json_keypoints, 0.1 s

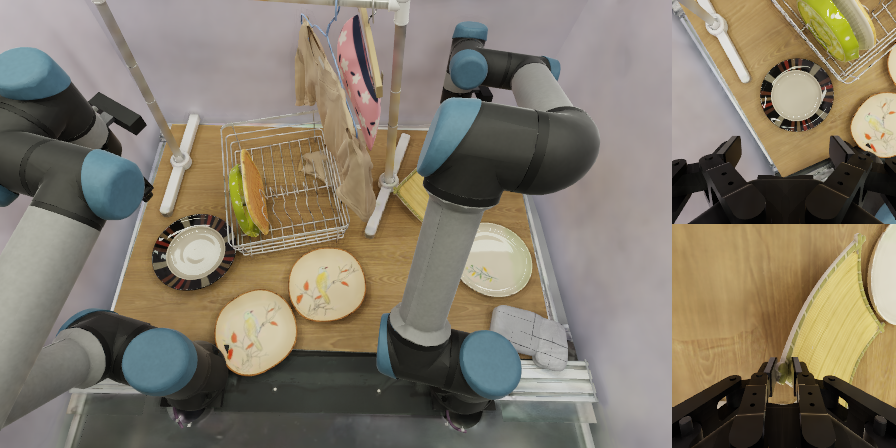R 611 -324 116, -34 2 -94, -94 4 34, 16. L 300 376 358, 8 5 -100, -50 -86 -9, 85. Camera -118 -35 981, 47 2 -88, 1 -100 -1
{"right": {"points": [651.5, -327.0, 228.8, 627.8, -325.2, 109.8, 594.3, -323.6, 121.9]}, "left": {"points": [289.6, 370.2, 476.9, 273.2, 331.0, 353.0, 326.0, 421.3, 362.0]}}

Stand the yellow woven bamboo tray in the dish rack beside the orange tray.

{"right": {"points": [649.6, -331.2, 247.8, 619.1, -329.1, 131.3, 600.1, -328.2, 138.1]}, "left": {"points": [289.6, 370.1, 477.1, 273.4, 331.0, 353.2, 326.2, 421.2, 362.2]}}
